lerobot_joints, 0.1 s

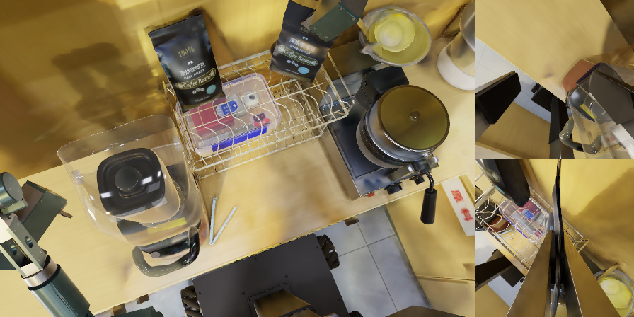R joints -18 64 42 -75 66 93 -7, 619 -220 475, 29 29 -91, 70 -72 -1, 2. L joints -112 -103 92 -111 18 133 -36, 427 427 311, 0 3 -100, 66 -75 -2, 80. Camera 232 78 1070, 27 -10 -96, -34 -94 0
{"right_j1.pos": -18.2, "right_j2.pos": 63.9, "right_j3.pos": 42.4, "right_j4.pos": -75.2, "right_j5.pos": 66.5, "right_j6.pos": 92.7, "right_j7.pos": -7.2, "right_grip.pos": 2, "left_j1.pos": -111.9, "left_j2.pos": -103.0, "left_j3.pos": 91.9, "left_j4.pos": -111.4, "left_j5.pos": 17.6, "left_j6.pos": 133.3, "left_j7.pos": -35.8, "left_grip.pos": 100}

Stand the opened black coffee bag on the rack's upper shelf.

{"right_j1.pos": -18.4, "right_j2.pos": 63.5, "right_j3.pos": 42.5, "right_j4.pos": -73.9, "right_j5.pos": 66.4, "right_j6.pos": 92.1, "right_j7.pos": -8.8, "right_grip.pos": 0, "left_j1.pos": -111.9, "left_j2.pos": -103.0, "left_j3.pos": 91.9, "left_j4.pos": -111.4, "left_j5.pos": 17.6, "left_j6.pos": 133.3, "left_j7.pos": -35.8, "left_grip.pos": 100}
